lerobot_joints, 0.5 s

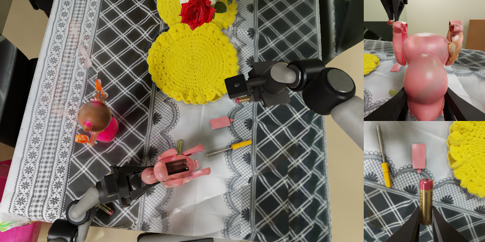R joints -53 35 -48 -83 -14 23 -77, 590 -142 153, 1 19 -98, 99 11 3, 13. L joints -11 52 -46 -80 51 -47 -63, 433 118 89, 20 -98 6, -98 -20 -1, 36. Torso joints 616. Base. Camera 359 96 804, 28 -8 -96, -11 -99 5
{"right_j1.pos": -52.6, "right_j2.pos": 34.7, "right_j3.pos": -48.5, "right_j4.pos": -82.9, "right_j5.pos": -13.6, "right_j6.pos": 23.2, "right_j7.pos": -77.5, "right_grip.pos": 15, "left_j1.pos": -11.2, "left_j2.pos": 52.4, "left_j3.pos": -45.8, "left_j4.pos": -80.2, "left_j5.pos": 51.1, "left_j6.pos": -46.5, "left_j7.pos": -63.0, "left_grip.pos": 40, "t1.pos": 616.4, "forward.pos": 0.0, "left.pos": 0.0, "turn_left.pos": 0.0}

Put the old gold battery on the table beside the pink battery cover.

{"right_j1.pos": -50.9, "right_j2.pos": 23.5, "right_j3.pos": -42.6, "right_j4.pos": -61.2, "right_j5.pos": -24.6, "right_j6.pos": 11.0, "right_j7.pos": -79.7, "right_grip.pos": 0, "left_j1.pos": -11.2, "left_j2.pos": 52.4, "left_j3.pos": -45.8, "left_j4.pos": -80.2, "left_j5.pos": 51.1, "left_j6.pos": -46.5, "left_j7.pos": -63.0, "left_grip.pos": 0, "t1.pos": 616.4, "forward.pos": 0.0, "left.pos": 0.0, "turn_left.pos": 0.0}
